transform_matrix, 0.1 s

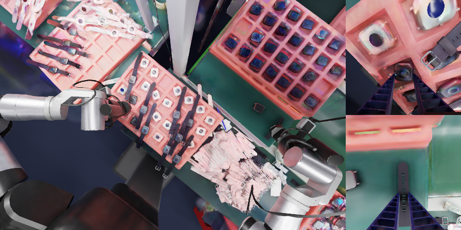R 588 -300 101, 41 0 -91, -1 -100 0, 18. L 206 293 44, 0 -1 -100, 90 -44 1, 36. Camera 369 115 801, -3 -2 -100, 63 -78 -1
right matrix: 0.910 -0.006 0.414 0.588 -0.004 -1.000 -0.004 -0.300 0.414 0.002 -0.910 0.101; gripper: 0.018
left matrix: 0.437 0.899 0.004 0.206 0.899 -0.437 -0.008 0.293 -0.005 0.007 -1.000 0.044; gripper: 0.036

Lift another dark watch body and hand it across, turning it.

right matrix: 0.910 -0.005 0.414 0.589 -0.003 -1.000 -0.005 -0.300 0.414 0.003 -0.910 0.101; gripper: 0.008
left matrix: 0.437 0.899 0.004 0.206 0.899 -0.437 -0.008 0.293 -0.006 0.007 -1.000 0.044; gripper: 0.023
